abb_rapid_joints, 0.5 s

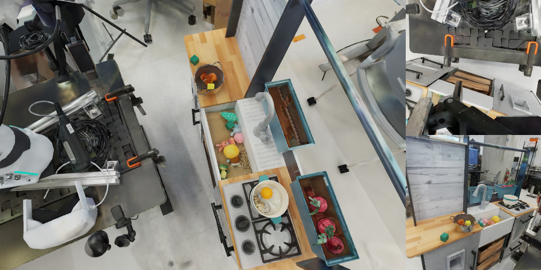R joints 3 -34 12 -152 -4 110 7, 314 49 443, -11 -21 -97, -14 97 -20, 88. Camera 450 -341 883, 11 30 -95, 93 -35 0
MoveAbsJ [3.1,-34.3,12.1,-152.0,-4.1,109.7,7.2], vmax, fine, tool0;
g_MoveTo 88.4;

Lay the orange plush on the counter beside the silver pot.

MoveAbsJ [5.1,-23.8,9.8,-145.9,2.8,116.6,0.5], vmax, fine, tool0;
